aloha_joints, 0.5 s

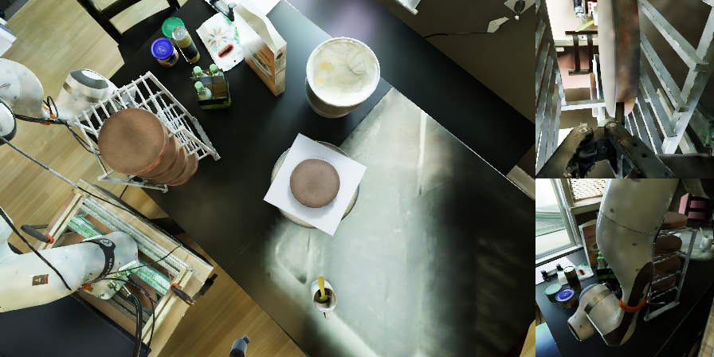R joints 44 55 -5 -103 -43 88 73, 419 91 84, -6 -98 -20, 1 20 -98, 62. Camera 430 -375 968, 7 9 -99, 54 -84 -4
[0.773, 0.958, -0.085, -1.798, -0.751, 1.539, 1.269, 0.70]

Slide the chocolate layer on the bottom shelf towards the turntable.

[0.781, 0.952, -0.090, -1.806, -0.745, 1.543, 1.270, 0.71]
